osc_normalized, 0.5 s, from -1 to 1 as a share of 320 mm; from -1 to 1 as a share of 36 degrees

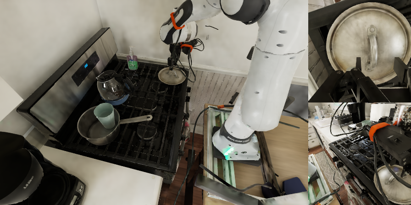R 342 -414 123, 1 0 -100, 31 95 1, 56. Camera 280 433 724, 14 -64 -75, -98 -22 0

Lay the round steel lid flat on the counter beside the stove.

[0.000, -0.001, -0.067, 0.004, 0.005, -0.002, 1.00]
